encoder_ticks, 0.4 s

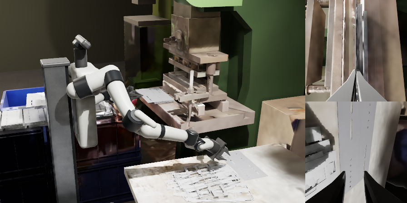R joints -20 53 -23 -78 -32 -1 -20, 584 -419 70, 77 0 -64, 64 -1 77, 25. L joints 28 26 41 -116 -43 -64 -14, 405 284 183, 80 -60 0, 0 0 -100, 1. Camera -335 -1691 915, 36 87 -34, 92 -38 0
1816,2650,1782,1162,1683,2035,1820,25,2370,2349,2513,732,1556,1316,1891,1

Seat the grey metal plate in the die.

1816,2650,1782,1162,1683,2035,1820,26,2358,2398,2514,725,1647,1326,1839,0
